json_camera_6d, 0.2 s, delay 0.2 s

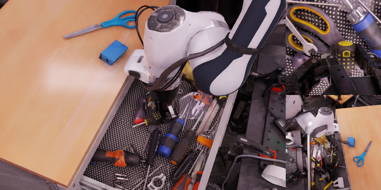R 50 53 922, 1 57 82, 38 76 -53, 28. Camera 713, 0 -56 -83
{"arm": {"position": [0.050, 0.053, 0.922], "rotation": [0.925, -0.315, 0.213, 0.380, 0.756, -0.533], "gripper": 0.028}}

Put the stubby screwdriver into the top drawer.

{"arm": {"position": [0.042, 0.057, 0.928], "rotation": [0.924, -0.317, 0.216, 0.384, 0.765, -0.518], "gripper": 0.045}}
